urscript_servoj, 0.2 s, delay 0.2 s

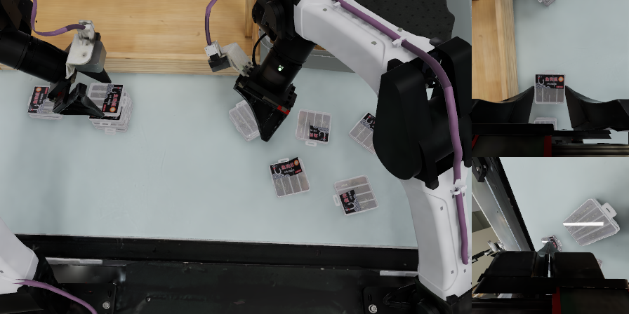R joints 29 135 115 -82 -37 -41, 293 -42 77, -44 44 -79, 78 -25 -57, 0. L joints 8 118 88 -71 45 106, 364 258 81, -3 -73 -68, -100 6 -1, 66. Camera 0 -1 708, 36 1 -93, 1 -100 -1
servoj([0.5148, 2.3597, 2.0079, -1.4259, -0.6410, -0.7207]) # right
rq_move(255) # right
servoj([0.1315, 2.0612, 1.5377, -1.2473, 0.7935, 1.8521]) # left
rq_move(62) # left

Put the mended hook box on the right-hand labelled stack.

servoj([0.1317, 2.0689, 1.5344, -1.2391, 0.7935, 1.8518]) # left
rq_move(77) # left
